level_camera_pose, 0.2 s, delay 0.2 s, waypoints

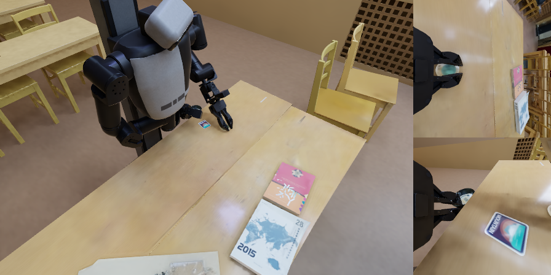R -94 1047 1179, 26 75 60, -29 66 -70, 6. L 126 1006 1018, 49 72 -50, -72 0 -70, 20. Camera 1017, 0 73 69, 100 0 0
R476762545526575560471566430006 L532751505549572450428500430020

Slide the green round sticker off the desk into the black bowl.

R476762545526575561471566431000 L527752509549571449429500430020
